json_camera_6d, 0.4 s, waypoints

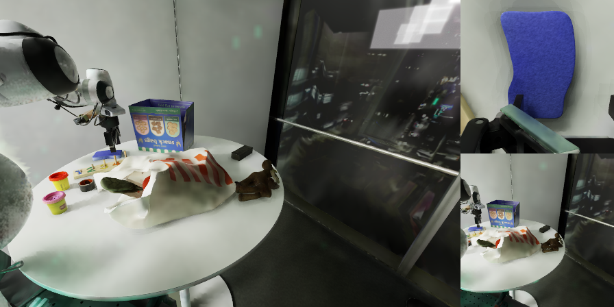R -551 -25 925, -4 89 45, -28 -44 85, 88. Camera 426, 4 -90 -43
{"arm": {"position": [-0.551, -0.025, 0.925], "rotation": [-0.958, 0.093, -0.271, -0.283, -0.439, 0.853], "gripper": 0.088}}

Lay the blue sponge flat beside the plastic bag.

{"arm": {"position": [-0.573, -0.008, 0.897], "rotation": [-0.955, 0.104, -0.278, -0.295, -0.427, 0.855], "gripper": 0.087}}
